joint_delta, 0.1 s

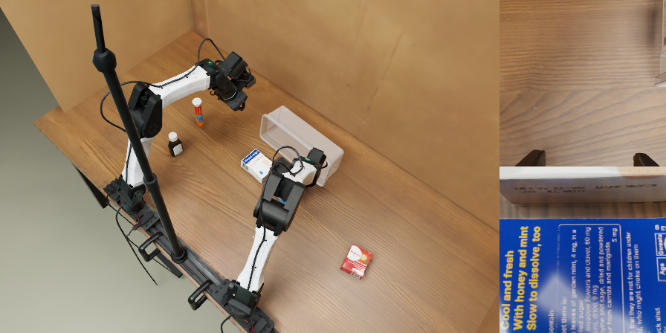R joints 15 127 87 -43 -28 -70, 403 -66 21, 1 48 -88, 100 -5 -2, 69. L joints -3 115 103 -54 0 -2, 483 221 170, 41 -2 -91, -5 -100 0, 39. Camera -205 -472 1302, 39 36 -85, 68 -74 0

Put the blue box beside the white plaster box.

R501501500497502501528 L500500500500500500501
